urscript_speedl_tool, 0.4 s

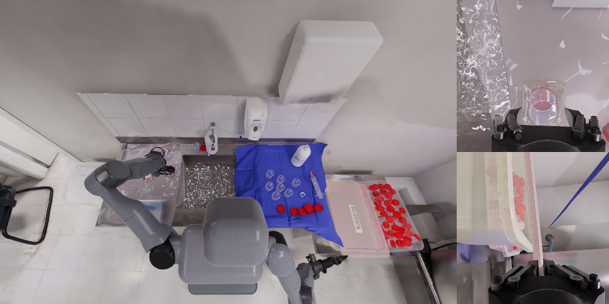R 795 1410 -6, 96 5 28, 7 -100 -6, 10. L -382 1233 503, 2 99 17, -100 1 9, 69. Camera 1637, 2 88 47, 100 -2 0

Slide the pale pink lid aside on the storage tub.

speedl(in_tool([-0.019, 0.001, 0.055, 0.00, 0.00, 0.00]), a=5) # right
rq_move(255) # right
speedl(in_tool([0.000, 0.000, 0.021, 0.00, 0.00, -0.01]), a=5) # left
rq_move(60) # left
